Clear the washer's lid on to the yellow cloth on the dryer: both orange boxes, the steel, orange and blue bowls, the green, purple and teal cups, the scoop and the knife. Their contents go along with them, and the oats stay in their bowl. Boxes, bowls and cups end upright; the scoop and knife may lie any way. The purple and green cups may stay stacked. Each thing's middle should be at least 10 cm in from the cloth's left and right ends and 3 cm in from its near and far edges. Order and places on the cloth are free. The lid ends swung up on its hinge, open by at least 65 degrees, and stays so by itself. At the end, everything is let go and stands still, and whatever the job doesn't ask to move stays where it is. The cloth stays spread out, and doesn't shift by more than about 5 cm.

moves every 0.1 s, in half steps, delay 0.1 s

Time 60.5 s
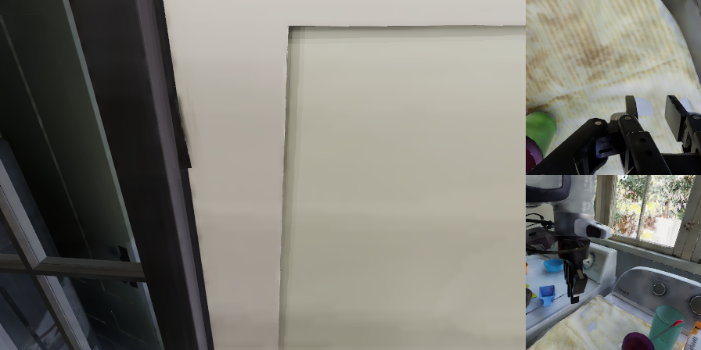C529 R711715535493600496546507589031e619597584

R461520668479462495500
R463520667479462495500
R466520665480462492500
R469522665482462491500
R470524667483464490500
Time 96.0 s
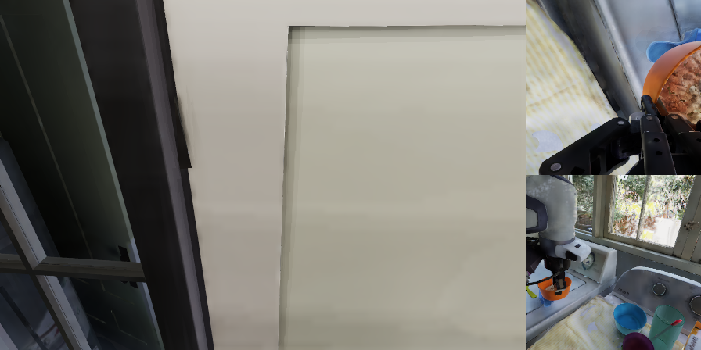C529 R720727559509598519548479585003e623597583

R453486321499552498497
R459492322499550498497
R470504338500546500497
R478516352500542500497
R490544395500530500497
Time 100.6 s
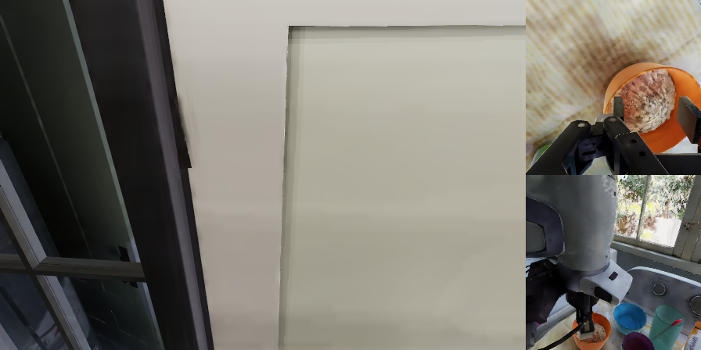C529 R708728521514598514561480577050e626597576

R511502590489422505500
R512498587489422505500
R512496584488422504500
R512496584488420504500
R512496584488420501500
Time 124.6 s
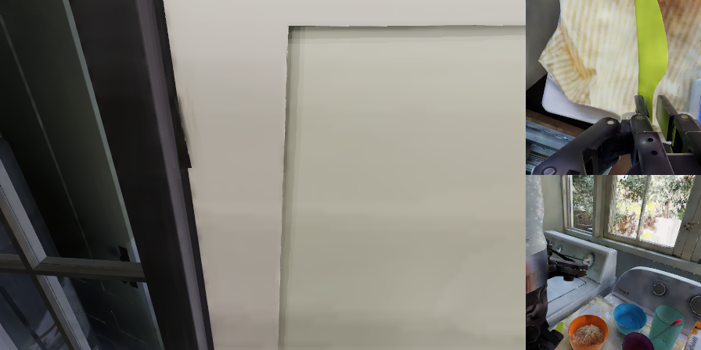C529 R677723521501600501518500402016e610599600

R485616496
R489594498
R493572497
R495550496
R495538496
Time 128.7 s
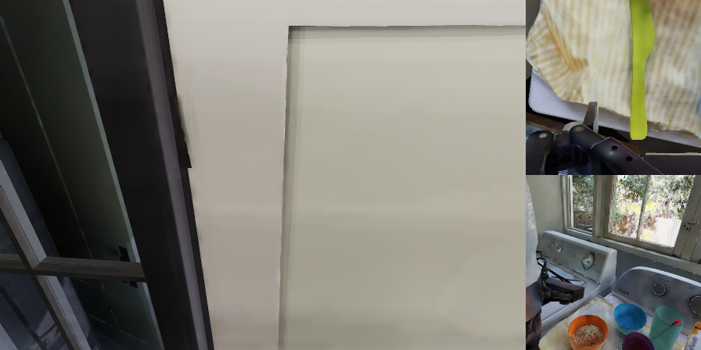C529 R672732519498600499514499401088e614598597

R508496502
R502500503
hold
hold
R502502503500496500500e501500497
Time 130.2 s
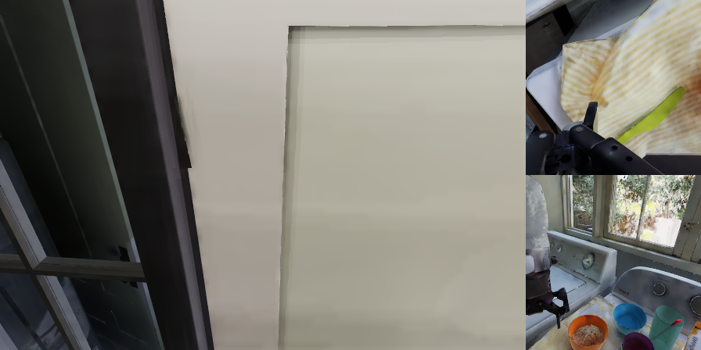C529 R691732539492599485588500453088e610597593

R592526653478324520500e524494461
R583528671476318522500e529496465
R570528688474314523500e533496470
R554530704474312523500e536496475
R532530714473312524500e538498481
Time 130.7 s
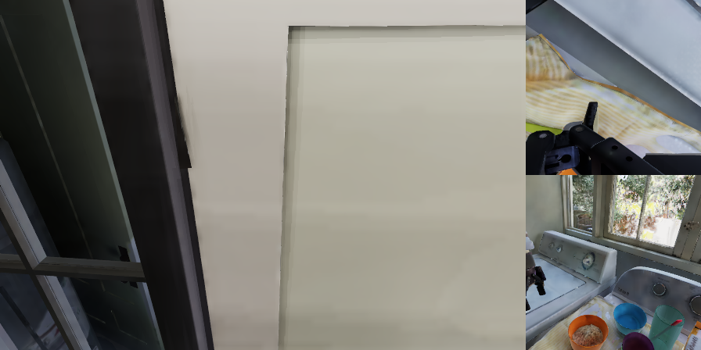C529 R706733570506594467580516558088e611597587

R509532720470314523500e538498488
R488532720468318520500e539498493
R467532715468324517500e538498498
R446532706468332517500e536500502
R430532690469344514500e532500507
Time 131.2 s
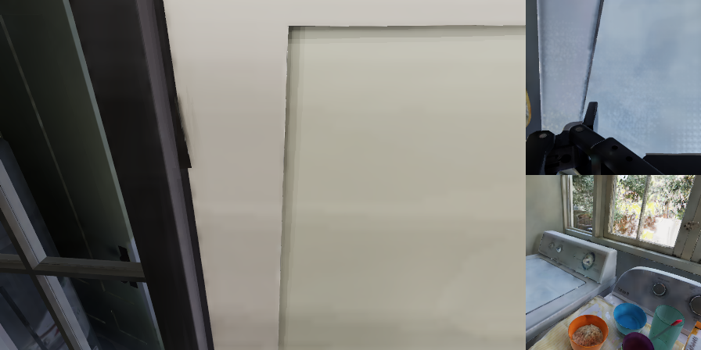C529 R706736609534589469480539590088e615597584

R420532672469356512500e530500511
R415530651472370509500e526500513
R414530628474386508500e525500515
R420528602479404508500e520500515
R430526578485424506500e517500515
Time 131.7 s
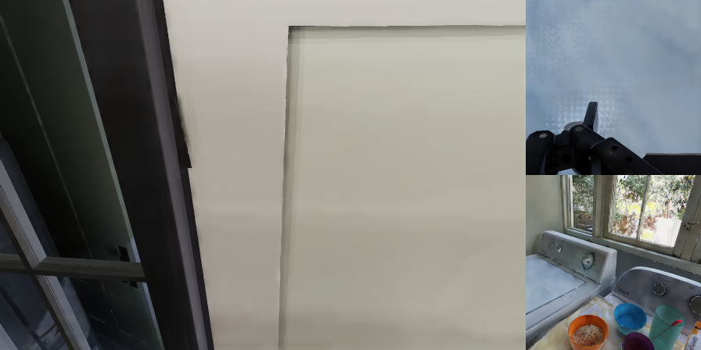C529 R694738638549586485422551536088e618597585

R447524554490446507500e515500511
R463522531495466506500e512500511
R474520518500480507500
R479520512502486506500
R481520511502488506500
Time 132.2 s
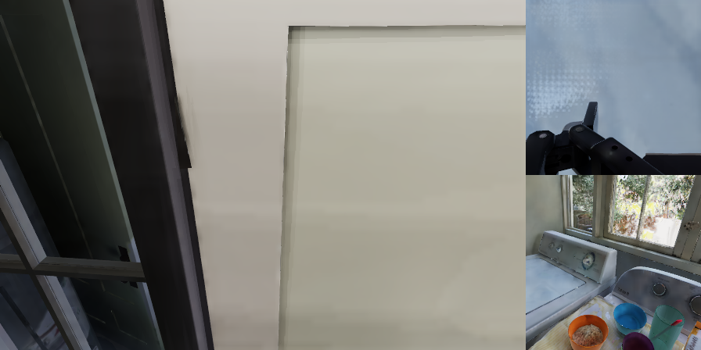C529 R689739645552585492416552512088e619597585

R480520509502490506500
R480520509505490507500
R483518507503494505500
R490512502
R496506501
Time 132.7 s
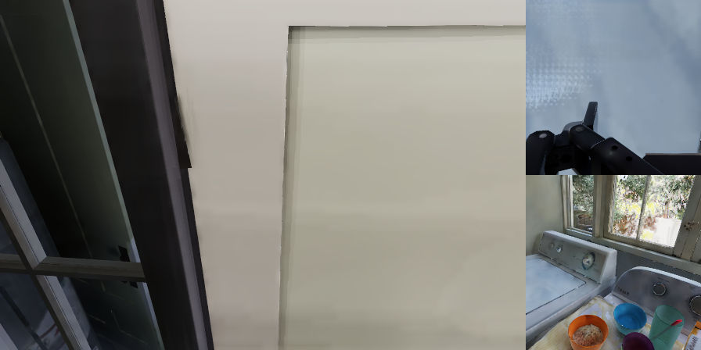C529 R687741646550586495414551508088e620597586

hold
hold
hold
hold
hold
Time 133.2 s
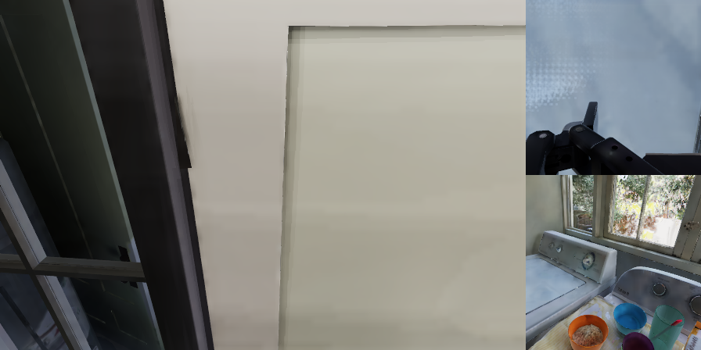C529 R686741647550587495414550509088e620597587

hold
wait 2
R503516501
R506534501
R506536501
R503544505
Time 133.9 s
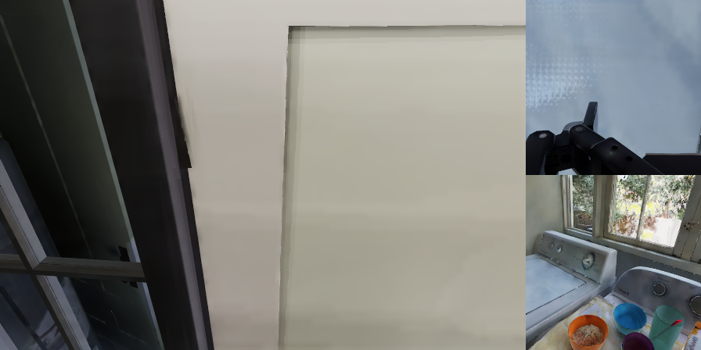C529 R687743646551586496414551509088e622597588

R504544509
R505536511
R505534511
R508530511
R507522510
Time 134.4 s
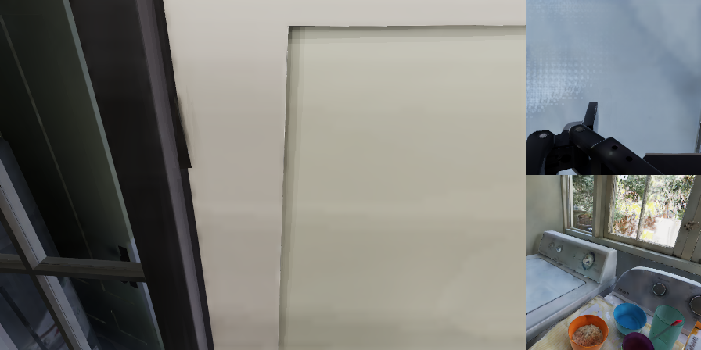C529 R687749645550586495414551509088e627598593

R507520510
R508518509
R508516509499498498500
R510516508499498496500
R513514508
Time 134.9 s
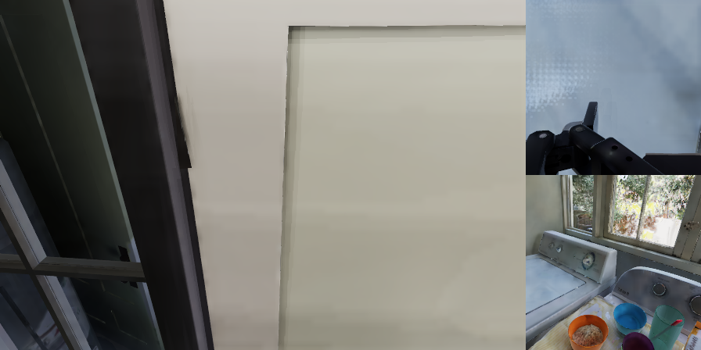C529 R687752645550586496414551509088e631599596

R513514505498500494500
R515510504497502492500
R517508503496502491500
R514506503496502491500
R512504504496500491500
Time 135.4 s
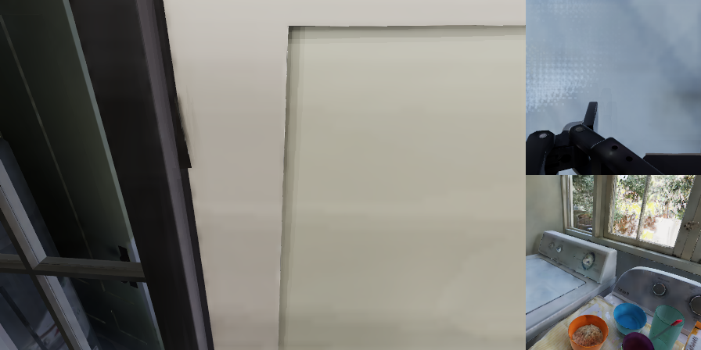C529 R688753646552585496415552509088e632599598

R512502504495500493500
R511504502497500495500
R511504502497500495500
R509504503497500495500
R509504503
R509504503
R509504503
R509504503
R509504503
R509504503
R509504503
R510502498497502495500
R509502492494504495500
R519494492495504489500
R527484493495504486500
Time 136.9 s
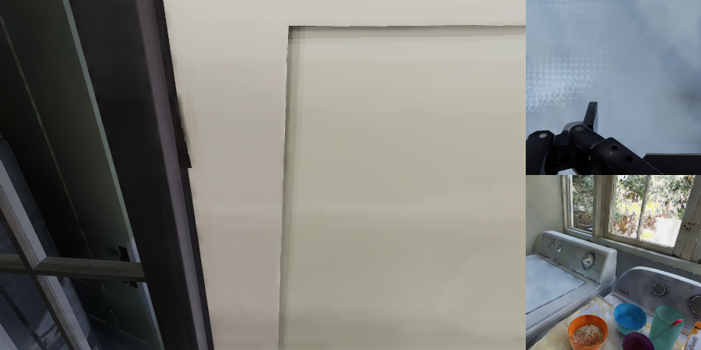C529 R688753646554584496416554508088e632599598

R544466496495504479500
R562448501498504472500
R572434506499502467500
R583418511501502463500
R587404513500502458500
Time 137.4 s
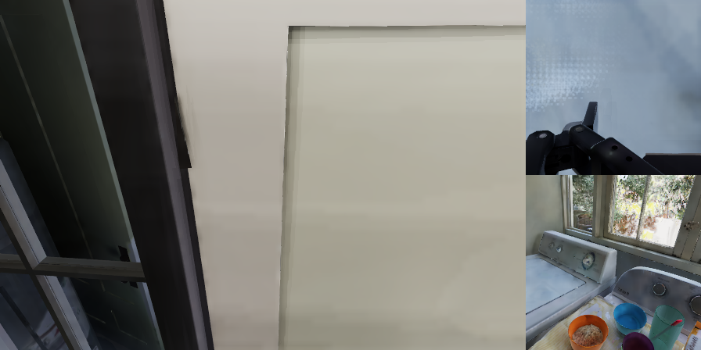C529 R688752646557582495418557508088e632599599

R589390516501502453500
R586378516501502446500
R584364515501502438500
R579352516500502434500
R576342515501502431500
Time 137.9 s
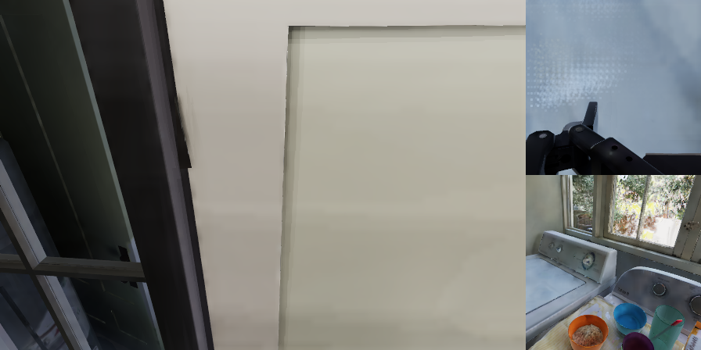C529 R688750646565575494425566506089e629599599

R574336515503502437500
R572332513502504443500
R576334511503504452500
R578336511505504458500
R573354510502504464500
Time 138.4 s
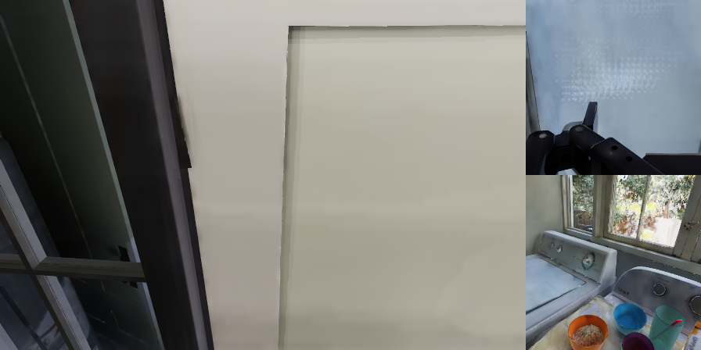C529 R687745646576565494435576505089e625598598

R567372509501504470500
R548412506500504483500
R527452501501504494500
R518486497499504503500
R508518494498504511500
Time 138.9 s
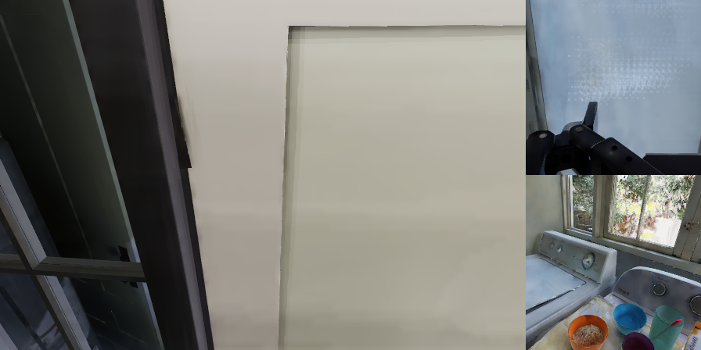C529 R687742646577564494436577506088e622597595

R520526494498504511500
R531534496498502511500
R528528498498500508500
R522522500497502507500
R513514501
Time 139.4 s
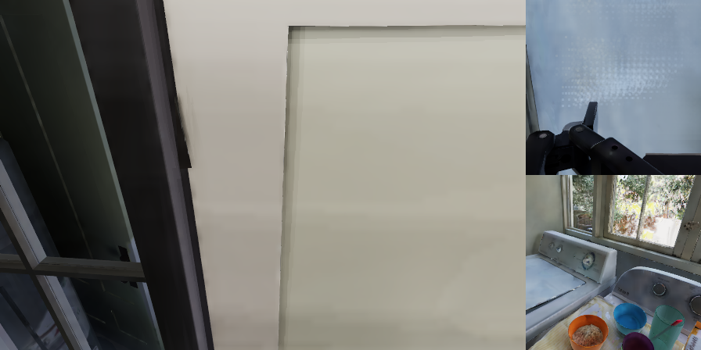C529 R690745645574567493434574507088e625598597

R507508503
R504504502
R503504501
R503504501
hold
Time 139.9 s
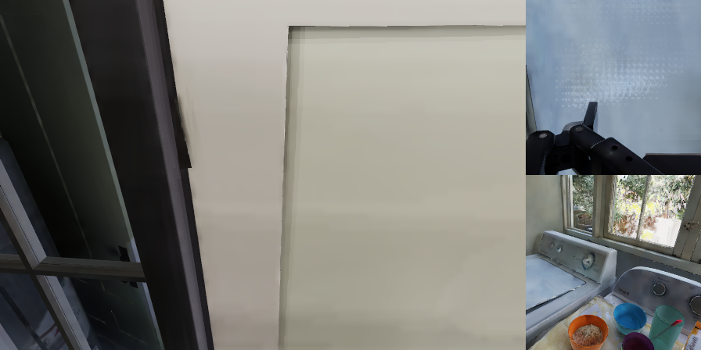C529 R691746645573567493433574507088e627598598

hold
hold
R508482504501498494500
R517466507502498489500
R530444511502496482500
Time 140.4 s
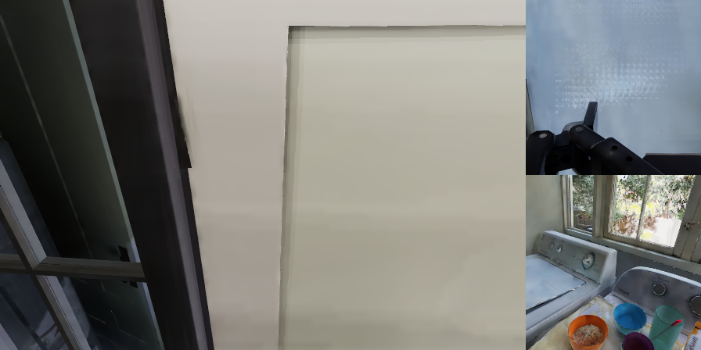C529 R692746645573568492432573507088e627598598

R540420516505496475500
R544402518504496478500
R547384519505496479500
R549368515506496481500
R548354510507498485500
R552340508507500485500
R555330506507500485500
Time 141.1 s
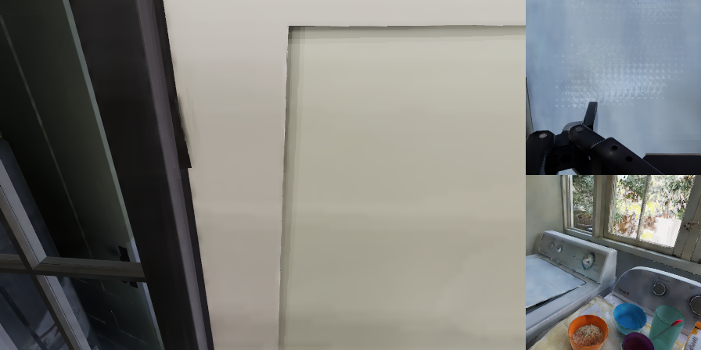C529 R692743646571570492430571505088e624598594

R559326505510500486500
R561324504510500486500
R564324502508502487500
R568324499509502489500
R569326498508502490500
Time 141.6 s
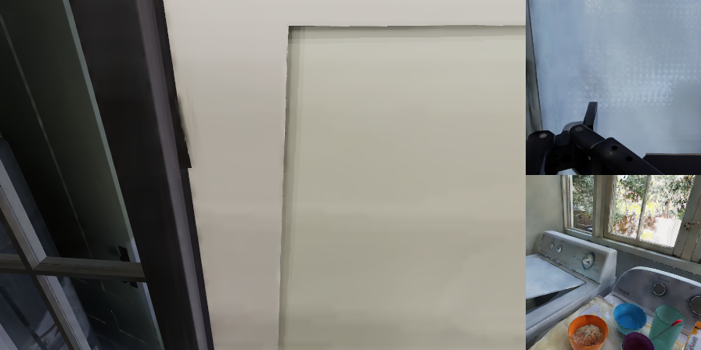C529 R694730646566575493425566505088e614597581

R571328497508502490500
R573328496506502488500
R573328493505502487500
R578326492504504485500
R581324490503504483500
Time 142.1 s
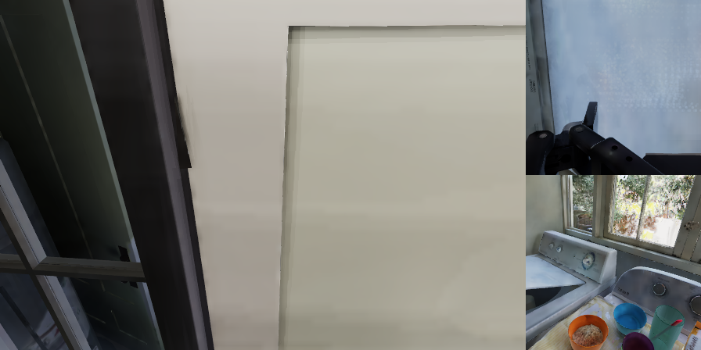C529 R698717646561579495421562506088e607599569

R587320488501506484500
R594318488503506486500
R603314487501506484500
R609312485501506484500
R620312483501506484500
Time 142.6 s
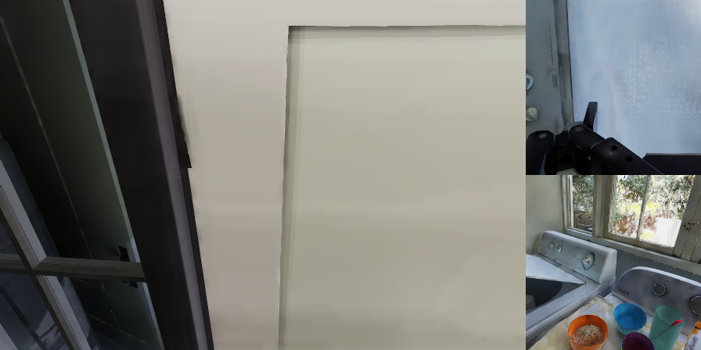C529 R703703645561579496421561506089e604601561

R626316481501506484500
R633318478500506486500
R639324476498506487500
R649332472498506490500
R655340470496508491500
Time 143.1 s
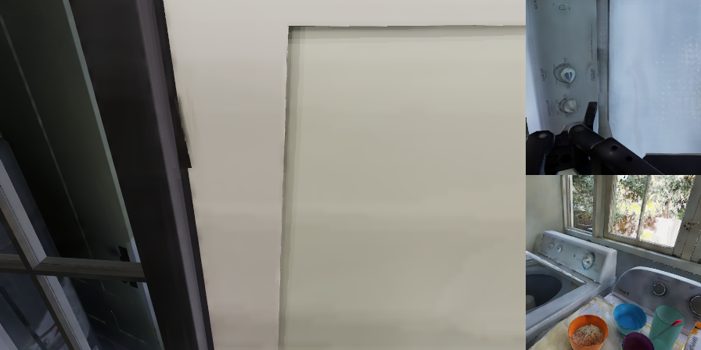C529 R718681644563578498423563507089e604602558

R661352469494508492500
R665362468493508493500
R669372466493508493500
R669382466491508494500
R673390465490508492500
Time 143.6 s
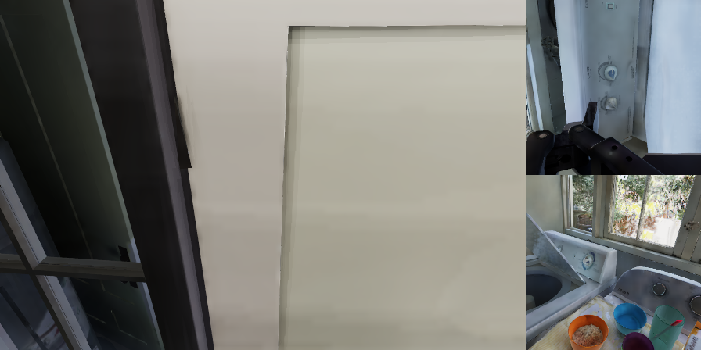C529 R736665642564577499423564508089e610600562

R675398464490508492500
R677408464489506491500
R679414463489506491500
R676424463490506490500
R675432464490504490500
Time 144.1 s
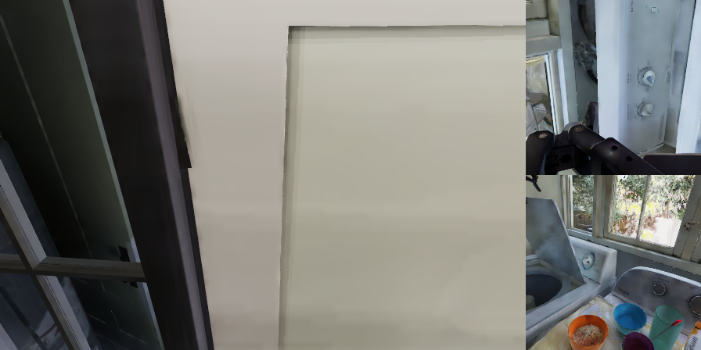C529 R760652640564577497424564508089e621597573

R630450470492504491500
R586466477492504496500
R514484488493502505500
R456498496496502512500
R420472500498502511500
